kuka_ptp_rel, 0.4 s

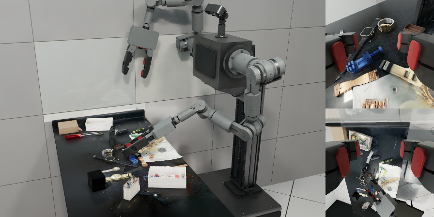R joints 79 107 64 90 -151 -73 -118, 379 -397 319, 28 2 -96, -96 -2 -28, 106. L joints -76 -104 157 -98 64 65 -39, 556 61 35, 84 -19 -51, -35 -90 -25, 106. Camera 943 1678 870, -32 -88 -34, -94 34 0

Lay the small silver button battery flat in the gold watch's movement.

L: PTP_REL {A1 -5.58, A2 1.09, A3 -5.29, A4 -5.48, A5 -11.27, A6 1.99, A7 7.42}
